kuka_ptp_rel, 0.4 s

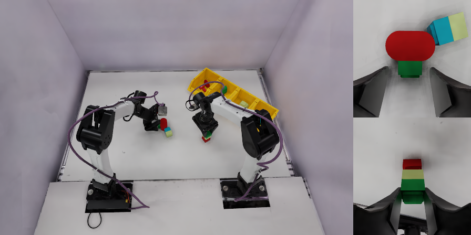R joints 29 104 74 -57 0 -1, 264 -157 66, 5 2 -100, 50 -86 0, 31. L joints -19 111 68 -28 39 61, 344 102 27, 4 -68 -74, -100 -6 1, 64. Camera -171 6 947, 51 -1 -86, -2 -100 0

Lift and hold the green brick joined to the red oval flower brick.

R: PTP_REL {A1 -0.05, A2 1.26, A3 0.04, A4 -0.06, A5 -0.20, A6 -0.04}
R: GRIP(0.0)
L: PTP_REL {A1 0.07, A2 -0.04, A3 -0.21, A4 0.15, A5 -0.06, A6 0.09}
L: GRIP(0.0)
